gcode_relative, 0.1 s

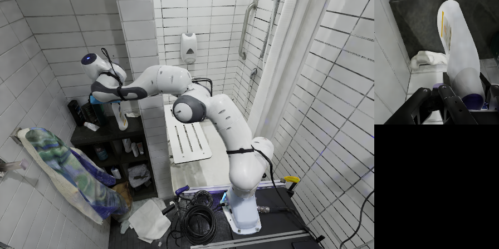R 525 620 321, 40 -1 -91, 3 100 0, 39. Camera -394 308 906, 75 -9 -65, -12 -99 0

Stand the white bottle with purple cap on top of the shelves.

G91 G1 X0.2 Y-0.1 Z-2.1 A0.0 B0.0 C0.0 S0.0
